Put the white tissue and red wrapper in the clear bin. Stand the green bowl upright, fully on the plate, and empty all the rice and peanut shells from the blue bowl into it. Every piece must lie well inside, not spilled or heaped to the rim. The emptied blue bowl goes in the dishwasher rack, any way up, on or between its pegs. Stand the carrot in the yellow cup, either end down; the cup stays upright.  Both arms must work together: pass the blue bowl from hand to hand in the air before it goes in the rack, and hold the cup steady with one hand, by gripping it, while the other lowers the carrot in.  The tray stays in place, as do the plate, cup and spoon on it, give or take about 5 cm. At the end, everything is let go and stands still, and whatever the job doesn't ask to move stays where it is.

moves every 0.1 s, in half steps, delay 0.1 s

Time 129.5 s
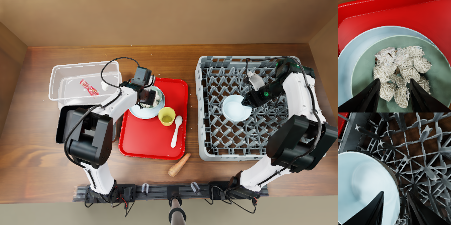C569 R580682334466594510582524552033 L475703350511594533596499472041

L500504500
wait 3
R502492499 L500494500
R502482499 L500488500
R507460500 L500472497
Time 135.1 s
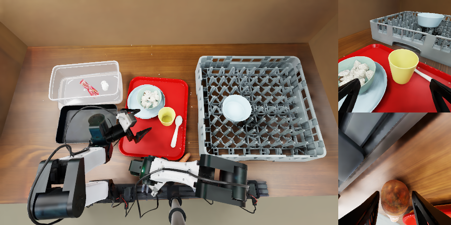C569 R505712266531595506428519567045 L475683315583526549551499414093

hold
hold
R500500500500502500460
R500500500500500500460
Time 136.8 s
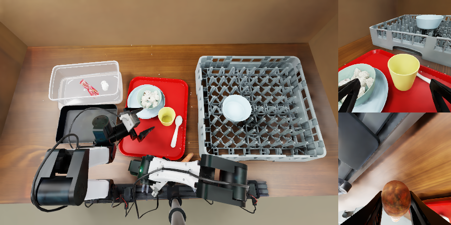C569 R507707265537593505431524568035 L479683316584521550550506414094

R463380537488510524490 L525560487480496500500
R466384552477518527490 L517552493480496500500
R469394570460528534490 L509536496486496501500
R470400574449532542490 L506530495488496501500
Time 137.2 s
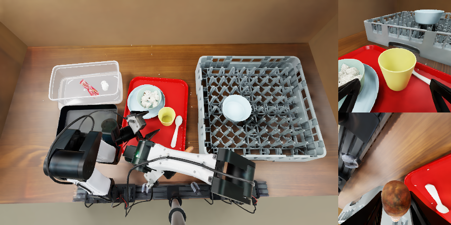C569 R504691272534594496436526573035 L484690315584523549550502414094

R469406583443534554490 L502520496491496502500
R465414580442534563490 L501518494493498500500
R462420580452530577490 L501516494493498500500
R459416580465528590490 L501518492491500502500
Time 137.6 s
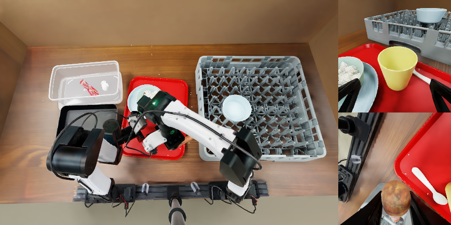C569 R503677289508594468449532580035 L484691316583523550551502414094

R458406581477526597490 L501516492491500502500
R454398586486526602490 L500514493493500500500
R454392589490524602490 L501510494
R456388589492524600490 L501508494
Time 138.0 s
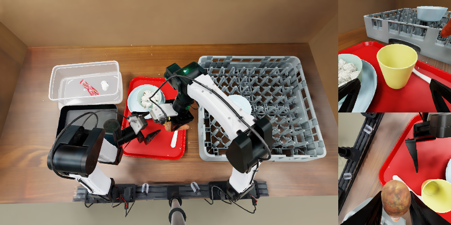C569 R500668304463584460454522586035 L484692315583525550552499414094

R458388591488524595490 L499504496
R462390590483524592490
R466416579467526576490
R471438569455528563490
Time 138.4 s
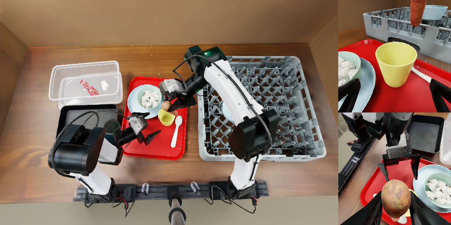C569 R496657320428559463462511592035 L484693315583525550552498414094

R477472549457524546490
R483492537464520536490
R489498523477514527490
R495508511485510521490
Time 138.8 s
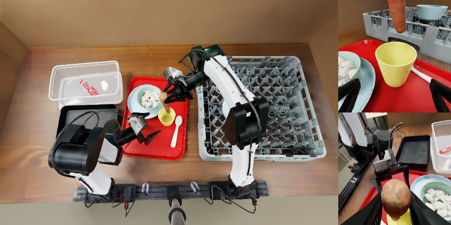C569 R492658327416539462469523592035 L484693315583525550552498414094

R500500507489508515490
R502488506491508514490
R502478509495506514490
R502478506494506512490
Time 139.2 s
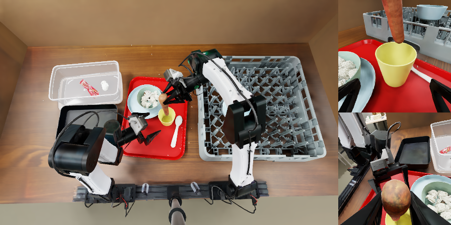C569 R492662327415535462469525592035 L484693315583525550552498414094

R502478509497506512490
R503478508497506512490
R502480506495506511490
R501484504498504507490
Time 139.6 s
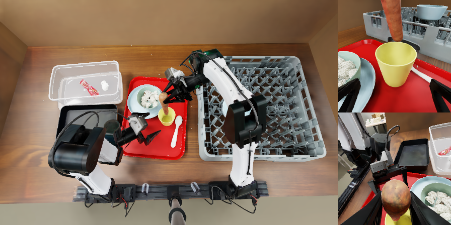C569 R492660328413532463470526592035 L484693315583525550552498414094

R500490500
R499492498
R500494497
R500496497
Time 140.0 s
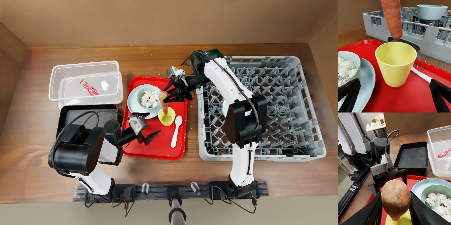C569 R492659328412530463471527592035 L484693315583525550552498414094

R500496497
R502494499
R502494499
R500494500
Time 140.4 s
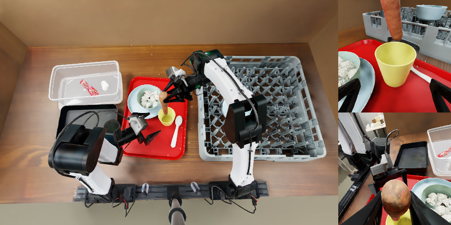C569 R492660328412530463471527592035 L484693315583525549551498414094

R500494500
R502494499
R502494499
R500494500
R500496500
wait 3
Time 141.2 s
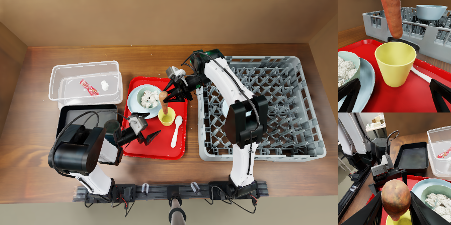C569 R492659328412530464471526592035 L484693314583525549551498414094

hold
R500504500 L512506506
R500508500 L522512513
R500510500 L543526528
R500512497 L558530549
R502516496 L561526559501492502500
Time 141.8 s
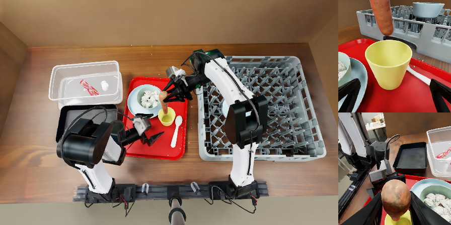C569 R492659329412530464471525592035 L490696315585525546548498412094

R502518496 L555518561500490500500
R500514497 L536504553503488500500
R500510497 L525498544503490500500
R500508497 L511496532503490500500
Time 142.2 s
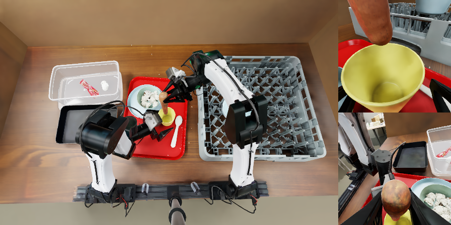C569 R492660329412530464471525592035 L498700320585526546548498412094

R502508496 L505498526502492499500
R502508496 L503498520500494500486
R500506497 L503494520503494500486
R500504500 L503492520504494499493
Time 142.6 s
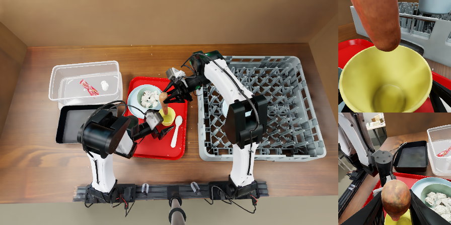C569 R492661328412530464471526592035 L499701321584526547550497413084

L503492518504496499500
L502494513
L502496509
L501498504500498500490
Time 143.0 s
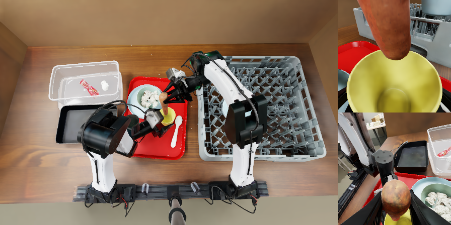C569 R492661328412530464471526592035 L499700323583525549551499414081

L501500502500500500490
L500500500500500500495
hold
hold
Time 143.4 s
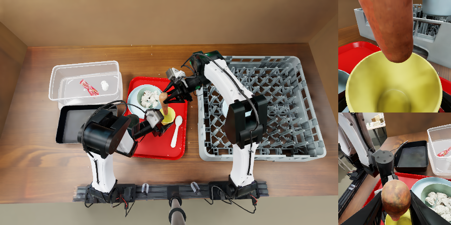C569 R492661328412530464471526592035 L500700324583525550551499414072

hold
L500500500500500500485
L500500500500500500485
L500500500500500500486
L500500500500500500486
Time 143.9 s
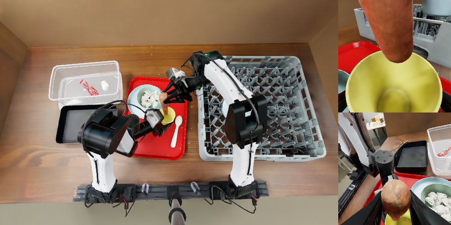C569 R492661328412530464471526592035 L500700324583525550551499414072

L500500500500500500486
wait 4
R500522500
R500542500
R500576497496498498490
R500602497
R502610499493498498490
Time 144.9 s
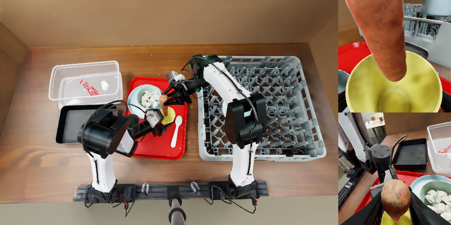C569 R492668328412530464471524592035 L500700324583525550551499414072

R502602496493498498490
R502572499
R502550499
R502530499
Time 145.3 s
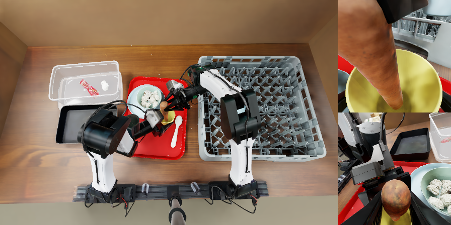C569 R492681328412530463470526592035 L500700324583525550551499414072

R502522499
R502518499497500500514
R500516500
R502516499
